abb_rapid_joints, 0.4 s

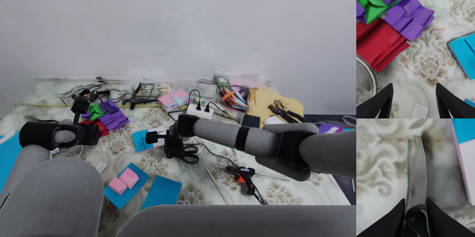R joints -34 5 -65 -76 -15 48 -52, 466 93 23, -2 25 -97, 100 3 -1, 25. L joints 22 41 31 -133 36 68 -12, 473 370 142, 65 -5 -76, -8 -100 0, 50. Torso joints 667. Base. Camera 63 60 644, 70 0 -72, 0 -100 1
T_ROB_R: MoveAbsJ [-33.9,5.0,-65.1,-75.9,-15.0,48.4,-51.5], vmax, fine, tool0;
T_ROB_R: g_MoveTo 25.5;
T_ROB_L: MoveAbsJ [21.5,41.3,30.6,-132.9,36.5,67.8,-12.5], vmax, fine, tool0;
T_ROB_L: g_MoveTo 50.2;
Set_torso [667.2];
Set_base [0.0,0.0,0.0];

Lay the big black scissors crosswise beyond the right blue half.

T_ROB_R: MoveAbsJ [-32.8,0.0,-65.1,-73.1,-16.1,49.8,-50.9], vmax, fine, tool0;
T_ROB_R: g_MoveTo 0.0;
T_ROB_L: g_MoveTo 51.9;
